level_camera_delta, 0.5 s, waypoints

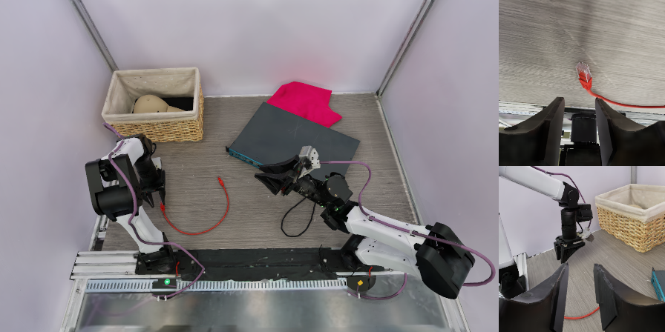R 19 675 369, -87 -27 42, 37 22 90, 27. L -356 911 380, 3 97 -25, 97 3 23, 33. Camera 951, -2 87 50, 100 3 0

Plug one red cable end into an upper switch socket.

R491483478510486503501 L505500515508497499501
